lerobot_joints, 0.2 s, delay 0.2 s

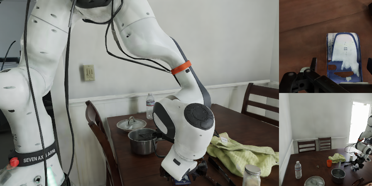R joints -36 29 -15 -131 63 136 32, 355 -314 39, 34 36 -87, 70 -71 -2, 88. Camera -135 -625 483, 68 70 -22, 71 -71 -4
{"j1.pos": -35.5, "j2.pos": 29.1, "j3.pos": -14.6, "j4.pos": -131.3, "j5.pos": 63.2, "j6.pos": 136.4, "j7.pos": 32.1, "grip.pos": 100}

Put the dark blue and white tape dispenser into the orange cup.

{"j1.pos": -35.8, "j2.pos": 29.9, "j3.pos": -14.1, "j4.pos": -131.0, "j5.pos": 64.0, "j6.pos": 136.8, "j7.pos": 30.2, "grip.pos": 100}
